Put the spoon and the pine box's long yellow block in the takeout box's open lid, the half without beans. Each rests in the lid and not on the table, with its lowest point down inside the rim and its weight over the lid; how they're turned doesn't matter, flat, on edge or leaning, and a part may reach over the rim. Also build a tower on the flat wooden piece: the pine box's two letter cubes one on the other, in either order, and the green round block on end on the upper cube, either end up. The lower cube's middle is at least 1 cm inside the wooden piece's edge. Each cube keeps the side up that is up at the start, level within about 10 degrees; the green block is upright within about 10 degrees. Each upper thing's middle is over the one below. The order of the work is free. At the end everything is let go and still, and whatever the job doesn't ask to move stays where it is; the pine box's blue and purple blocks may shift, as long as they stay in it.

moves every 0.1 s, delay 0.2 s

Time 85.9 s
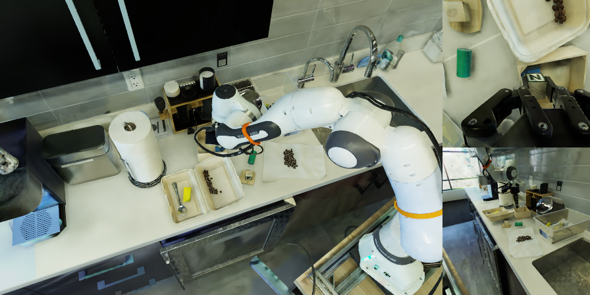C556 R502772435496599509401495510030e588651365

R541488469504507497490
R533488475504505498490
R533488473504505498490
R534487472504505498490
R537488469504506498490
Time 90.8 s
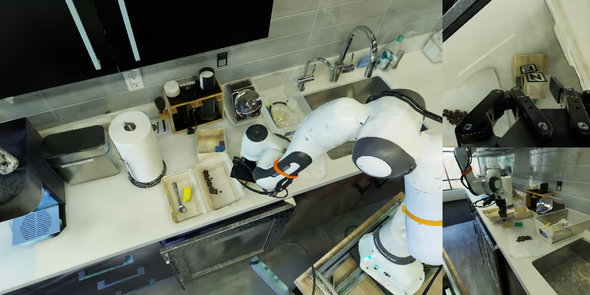C556 R529784409499599515404495527049e595638352

R502500498
R501500498
R500499497
R500499498
R500498498
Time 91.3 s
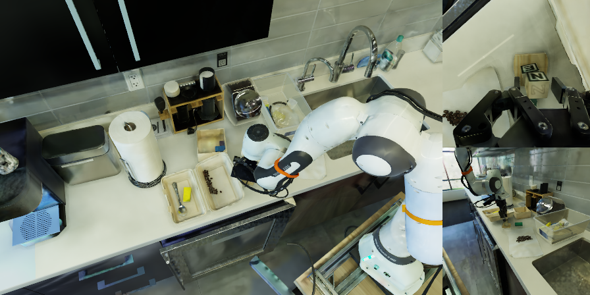C556 R530785409499599514404495527052e595638353

R500498499
R502486497
R503473495
R505467499496500501500
R509465502492500501500
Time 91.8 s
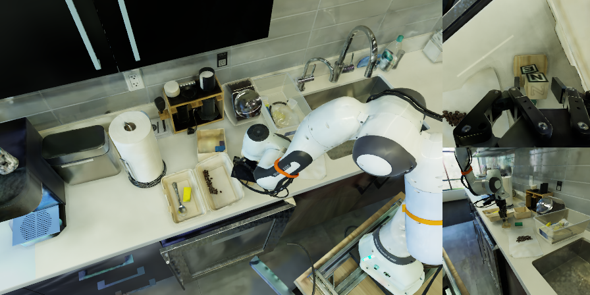C556 R530785409498599514404495527052e595638353

R511475512485500502500
R512487522480500503500
R510497530476499503500
R506504535475499503500
R501511535474499504500
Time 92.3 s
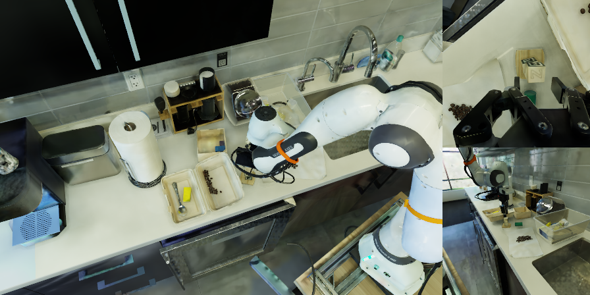C556 R532775412494600500404494528052e603634356

R497516534474499504500
R494521533474499504500
R493523533475499504500
R492521525481499503500
R492521522482499502500
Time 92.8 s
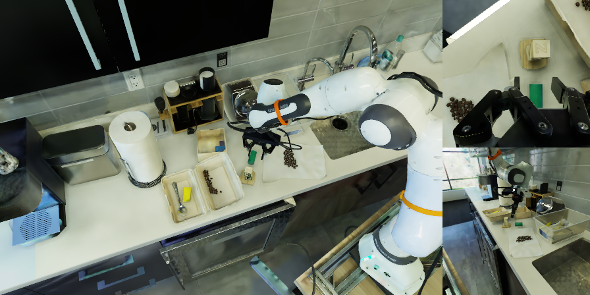C556 R537776423488594469404497528052e606641371

R492520518484499502500
R492517515485499501500
R494518513489500500500
R495518510493500499500
R496518506495500499500
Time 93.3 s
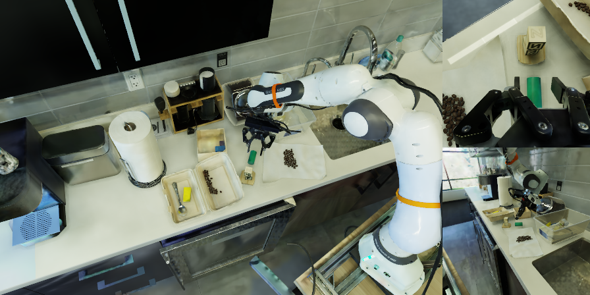C556 R537780429485587452404498527052e605652383

R497517503497500498500
R498516503497500498500
R499515503497500498500
R500513503497500498500
R500510502498501498500
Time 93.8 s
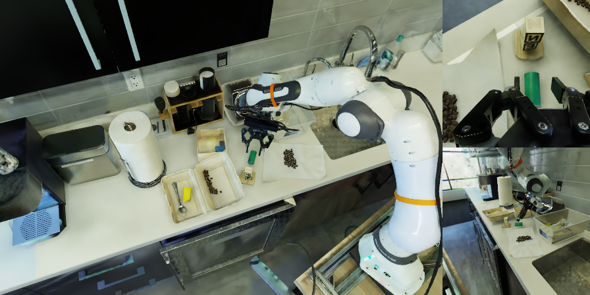C556 R536784432484584448404498527052e604659387

R501508501498501498500
R501507501498501498500
R501506501498500497500
R501506501498500497500
R501506501498500497500
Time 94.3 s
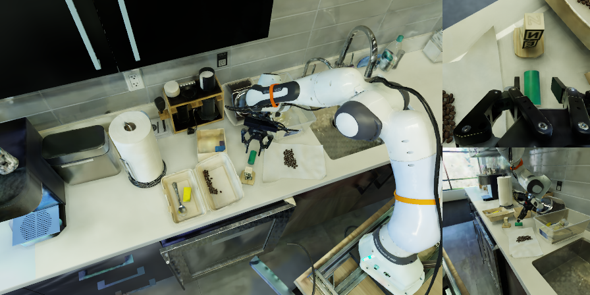C556 R535786432483584448404498527052e604660388

R501506501
R502504501
R502502501
R503500501
R503499501
